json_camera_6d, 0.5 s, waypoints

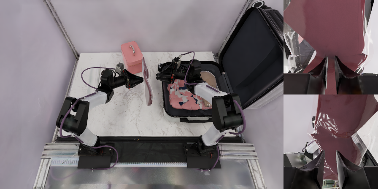R 93 -103 859, -96 -20 18, 6 52 85, 23. L -6 -86 881, 91 -34 25, 1 -56 -83, 13. Camera 960, -2 -50 -87
{"right": {"position": [0.093, -0.103, 0.859], "rotation": [0.263, -0.831, 0.490, 0.057, 0.520, 0.852], "gripper": 0.023}, "left": {"position": [-0.006, -0.086, 0.881], "rotation": [-0.424, -0.751, 0.507, 0.010, -0.564, -0.826], "gripper": 0.013}}

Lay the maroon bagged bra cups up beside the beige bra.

{"right": {"position": [0.090, -0.104, 0.857], "rotation": [0.262, -0.836, 0.482, 0.021, 0.504, 0.863], "gripper": 0.023}, "left": {"position": [-0.008, -0.098, 0.863], "rotation": [-0.432, -0.774, 0.464, -0.020, -0.506, -0.862], "gripper": 0.000}}
